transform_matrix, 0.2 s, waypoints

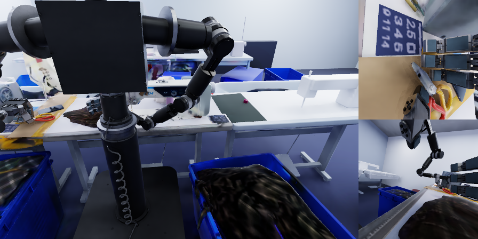R 227 174 126, -73 69 -2, -61 -63 48, 114, tips -110 -43 143, -160 -172 130, -135 -194 129, -107 -211 121. L 335 622 13, 6 -5 -100, 80 60 1, 7, tips -113 71 126, -99 99 119, -61 98 114, -41 119 108. Camera -812 -185 621, 87 -10 -49, -11 -99 0
right matrix: -0.317 -0.609 -0.727 0.227 -0.362 -0.631 0.687 0.174 -0.877 0.481 -0.020 0.126; gripper: 0.114; thumb: -0.110 -0.043 0.143; index: -0.160 -0.172 0.130; middle: -0.135 -0.194 0.129; ring: -0.107 -0.211 0.121
left matrix: -0.595 0.802 0.058 0.335 0.800 0.597 -0.053 0.622 -0.078 0.015 -0.997 0.013; gripper: 0.007; thumb: -0.113 0.071 0.126; index: -0.099 0.099 0.119; middle: -0.061 0.098 0.114; ring: -0.041 0.119 0.108

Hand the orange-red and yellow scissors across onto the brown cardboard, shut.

right matrix: -0.317 -0.609 -0.727 0.228 -0.361 -0.631 0.687 0.174 -0.877 0.481 -0.020 0.126
left matrix: -0.595 0.802 0.059 0.335 0.800 0.597 -0.053 0.622 -0.078 0.016 -0.997 0.012; gripper: 0.006; thumb: -0.112 0.070 0.127; middle: -0.061 0.098 0.113; ring: -0.040 0.119 0.108
